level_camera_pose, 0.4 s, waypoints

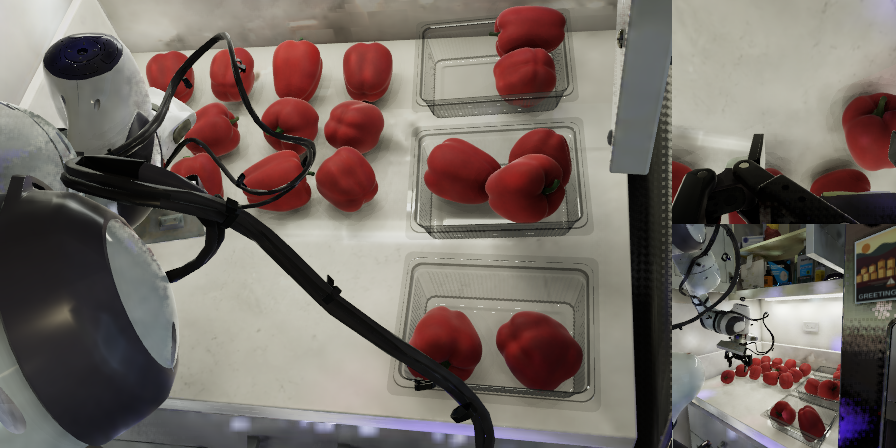R -395 745 547, -22 97 11, -96 -20 -18, 87. Camera 848, -17 80 57, 98 21 0
R401686387478597511404480482087

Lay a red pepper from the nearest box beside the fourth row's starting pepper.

R442684371484598512401484496087
